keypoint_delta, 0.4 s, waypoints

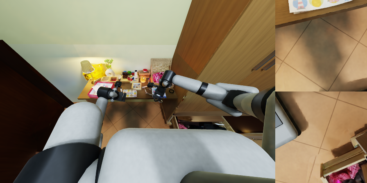R 170 500 413, -12 99 6, 48 0 88, 89. L -145 505 417, 13 81 56, 97 0 -23, 89. Base. Camera 706, 1 73 69, 100 -1 0

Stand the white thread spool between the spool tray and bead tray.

R500500500498500496502500504 L500500500 B519500500
